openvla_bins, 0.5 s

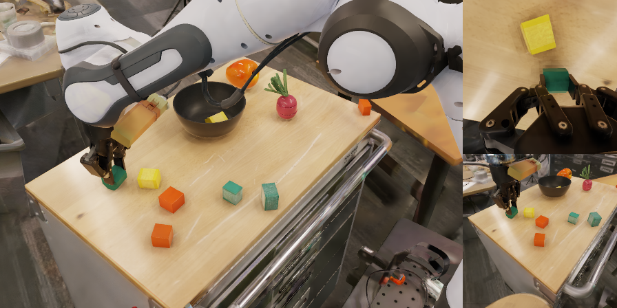R -238 38 945, 0 75 66, -39 61 -69, 37. Camera 686, 0 -75 -66

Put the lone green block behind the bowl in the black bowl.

147 83 124 128 128 128 1
